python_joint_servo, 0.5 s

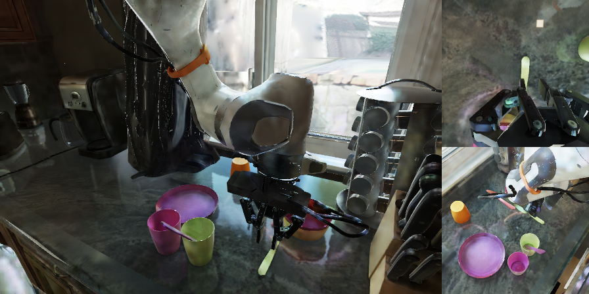R joints -26 10 -8 -142 0 145 -31, 367 -249 59, -12 4 -99, 4 100 3, 31. Camera -12 -356 457, 80 45 -41, 47 -88 -4
arm.servo_j([-0.451, 0.166, -0.132, -2.478, -0.002, 2.538, -0.550])
arm.gripper.move(0.031)

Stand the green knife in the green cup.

arm.servo_j([-0.487, 0.223, -0.107, -2.570, 0.108, 2.805, -0.705])
